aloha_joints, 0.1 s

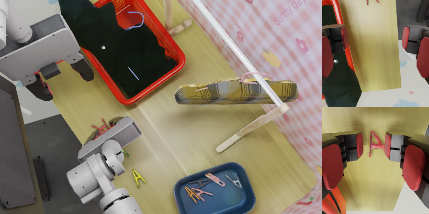R joints -8 104 -17 -89 -97 -55 -3, 222 62 26, -11 32 -94, -95 -31 0, 57. L joints 94 -111 -113 -114 152 53 71, 170 192 225, 2 -9 -100, -99 -13 0, 106. Camera 353 -145 1187, 6 19 -98, 96 -29 0
[1.640, -1.946, -1.967, -1.997, 2.651, 0.926, 1.240, 1.00, -0.135, 1.816, -0.294, -1.552, -1.687, -0.965, -0.060, 0.54]

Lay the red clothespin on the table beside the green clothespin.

[1.640, -1.946, -1.967, -1.997, 2.651, 0.926, 1.240, 1.00, -0.130, 1.814, -0.287, -1.558, -1.684, -0.970, -0.057, 0.91]
